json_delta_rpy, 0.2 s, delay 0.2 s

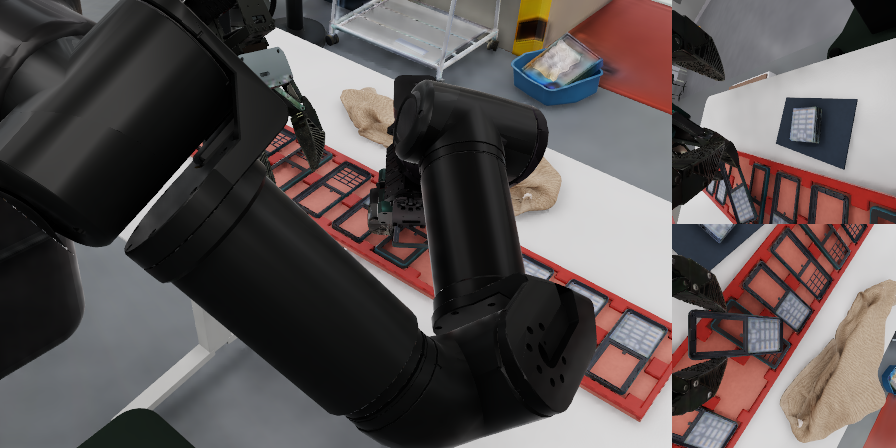R 452 -132 66, 45 26 -86, 59 -81 6, 54. L 354 -14 152, -18 -67 -72, 98 -3 -22, 71. Camera -182 -559 763, 55 49 -67, 67 -75 0

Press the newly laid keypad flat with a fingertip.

{"right": {"position": {"x": 5.0, "y": -11.6, "z": -4.7}, "rotation": {"roll": 1.1, "pitch": -3.0, "yaw": -7.8}, "grip": 0.42}, "left": {"position": {"x": -3.7, "y": -4.5, "z": 6.4}, "rotation": {"roll": -4.9, "pitch": 0.0, "yaw": -1.1}, "grip": 0.76}}
